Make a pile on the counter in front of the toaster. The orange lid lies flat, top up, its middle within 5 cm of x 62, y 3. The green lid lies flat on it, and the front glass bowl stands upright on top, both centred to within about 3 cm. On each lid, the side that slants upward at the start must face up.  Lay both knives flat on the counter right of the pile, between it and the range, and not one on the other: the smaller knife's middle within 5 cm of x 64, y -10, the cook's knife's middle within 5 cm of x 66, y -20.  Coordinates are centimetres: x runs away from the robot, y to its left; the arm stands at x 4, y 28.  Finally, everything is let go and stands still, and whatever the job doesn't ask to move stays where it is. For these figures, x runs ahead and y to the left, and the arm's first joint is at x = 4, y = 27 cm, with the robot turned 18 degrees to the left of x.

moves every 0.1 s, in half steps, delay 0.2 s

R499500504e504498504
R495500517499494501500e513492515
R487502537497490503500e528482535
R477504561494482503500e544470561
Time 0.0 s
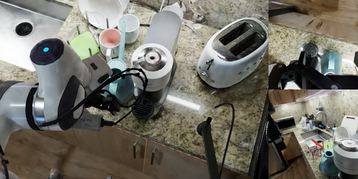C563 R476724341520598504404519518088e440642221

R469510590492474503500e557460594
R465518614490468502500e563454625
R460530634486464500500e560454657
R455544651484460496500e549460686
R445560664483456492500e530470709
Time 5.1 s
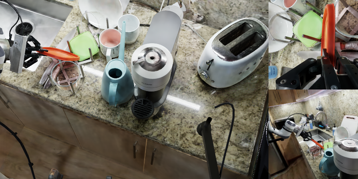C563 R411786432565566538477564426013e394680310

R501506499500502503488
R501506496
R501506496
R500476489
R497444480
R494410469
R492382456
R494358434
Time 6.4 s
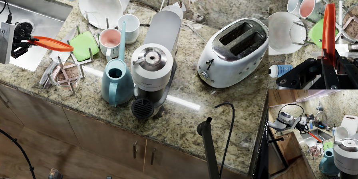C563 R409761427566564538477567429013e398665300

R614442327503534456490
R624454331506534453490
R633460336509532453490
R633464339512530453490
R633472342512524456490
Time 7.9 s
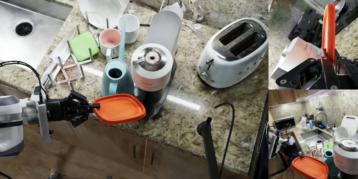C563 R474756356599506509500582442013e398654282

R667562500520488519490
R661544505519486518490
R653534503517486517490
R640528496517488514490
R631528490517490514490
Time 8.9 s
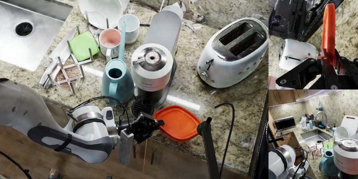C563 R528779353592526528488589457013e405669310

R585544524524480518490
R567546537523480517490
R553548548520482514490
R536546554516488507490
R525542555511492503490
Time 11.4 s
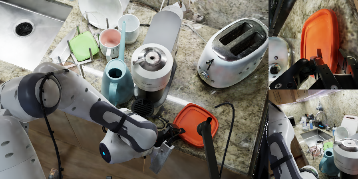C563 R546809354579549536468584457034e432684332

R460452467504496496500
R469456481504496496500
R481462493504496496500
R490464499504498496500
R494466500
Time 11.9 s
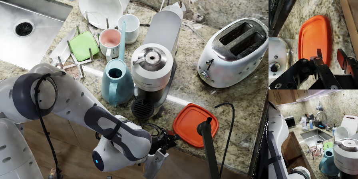C563 R541808348579549536467584457034e430679329

R493468502
R494470500
R494478500
R496486499
R500494500
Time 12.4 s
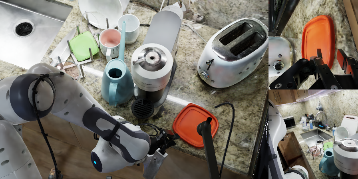C563 R540804348579548538469585458034e430676327

hold
R504502501
R504504501
R503504500
R503504500
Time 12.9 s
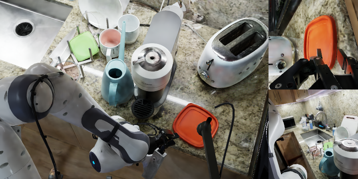C563 R540803348580547538469585458034e430674326

R501506501
R501506501
R501506501
R501506501
R501506501
R503504503
R500504503
R500504503
hold
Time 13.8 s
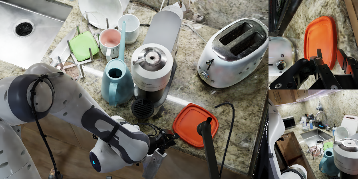C563 R540803348580547538470585458034e430674326

hold
hold
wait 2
R483482500493504496500
R468466502487508490500
R437440514483508486500
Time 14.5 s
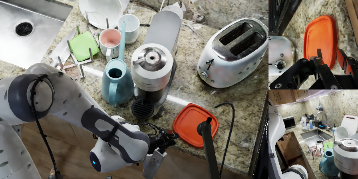C563 R540803348580547537470585458034e428675326

R409418526480504483500
R383402538483498486500
R368392542484494488500e390426375
R361390544489490492500e415412360
R361392541491488495500
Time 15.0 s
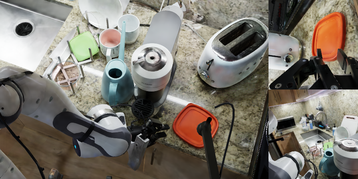C563 R528792354586540531477585452034e413672317

R366396541491486497500
R372400544493484499500
R377406551493484499500
R378410558491484497500
R378420566491486495505
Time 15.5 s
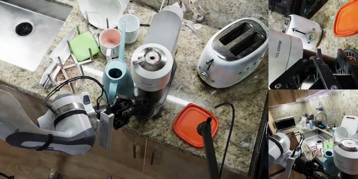C563 R502770368586534539490585449034e396662293

R377428573489488492505
R374444582489496497505
R372454590489504503500
R372466587486514517500
R370476583485522530500
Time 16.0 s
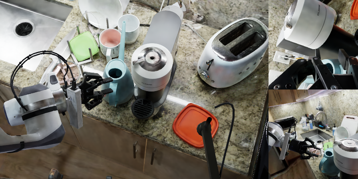C563 R478756382584530544498584446039e395655277

R370478583487528540500
R370474586488532544500
R373478600495530540500
R372484613502528532500
R382508625512522522500
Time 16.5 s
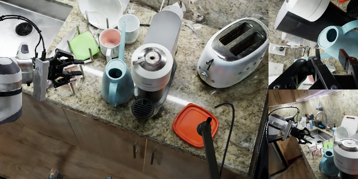C563 R452753397584546530476579444039e400653282

R394530636519520512500
R412558646524516507500
R424576654528516502500
R439592658534514502500
R448600661537514502500
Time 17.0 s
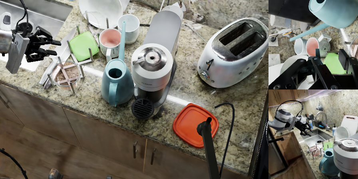C563 R430756418577559524454577456039e397664296

R462610658544514501500
R469618656548514499500
R484628632542510496500
R494636610538506495500
R506630578525504494500
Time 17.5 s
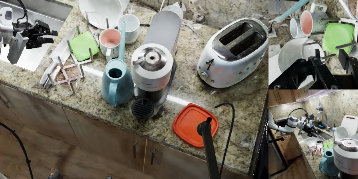C563 R421775443577556531448583479039e393691314

R511618555515502495500
R511596538508502497500
R508576530506502500500
R505556524
R503544520
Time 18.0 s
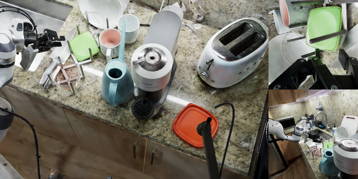C563 R423799453579550535450586490039e399716323

R500526514
R499514510
R499504507
R500500506
R501500504
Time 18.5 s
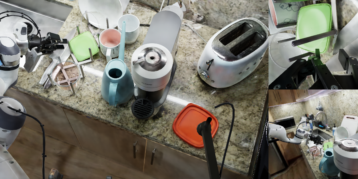C563 R424806455579550536450586491039e403725326

R503500503
R503502503
hold
hold
hold
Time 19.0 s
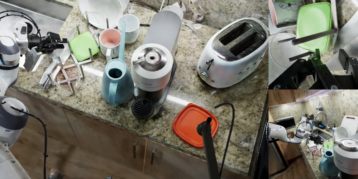C563 R424806456579550535449586492039e404726327

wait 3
R510504504
R519510507
R527514512
R533514515
R531510519
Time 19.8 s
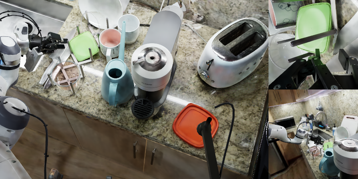C563 R425807456579550535449586492039e405727327

R527506521
R522502521
R517500519
R516498518
R513498518500494497500
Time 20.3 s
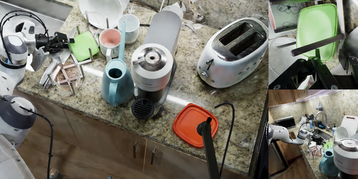C563 R431808458580550534449586493039e409729329

R509500517500494497500
R505500515500492497500e513496507
R503486511500494497500e501480504
R502474507
R500460500503502503500
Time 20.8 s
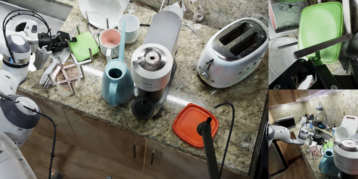C563 R434808459580549535450586494039e411729330

R501452496504504504500
R504450487506510506500
R505452480506512506500
R505460477509516505500
R507466473509518505500
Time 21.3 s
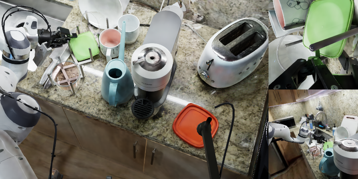C563 R434802461580549535448586498039e411726330

R507474473509518505493
R505480474509518505493
R507486476506516506487
R504488479506514506492
R502488483503510506490
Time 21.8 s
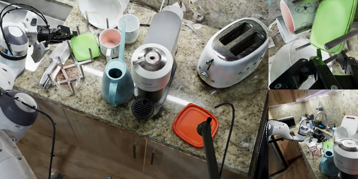C563 R436797460582548531447584509033e410723330

R500488486501508504500
R498490487500506503500
R498492487
R497494489499504504478e497480500
R498494490497502503478
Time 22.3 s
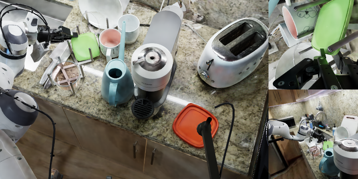C563 R437796459583548529446583514022e410722330

R497494492497502503481
R503492494499500501491
R504494496
R504498496
R504500499
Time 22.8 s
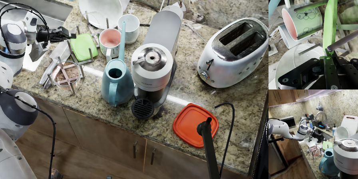C563 R436795458582550527445582515004e410721330

R504502499
R504502499
hold
hold
hold
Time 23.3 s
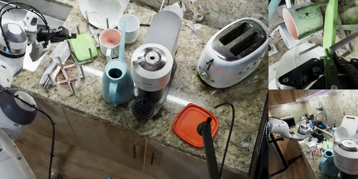C563 R436795458582550528445582514004e410719330

hold
hold
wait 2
R503490506503502506497
R507480510504500513497
R510472515507500518497
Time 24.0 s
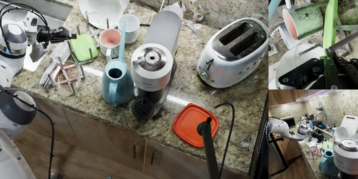C563 R437795457582550528445582514004e409718330

R510466515508500524497
R507464515508500527497
R500468514508500530497
R497468514508500530497
R496468513509500531497
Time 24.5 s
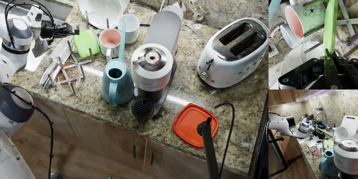C563 R440790460578555530439577518004e409710330

R492456511508498527497
R490446510505498524497
R487428507503498520497
R485414505500498514497
R482394496499498510497
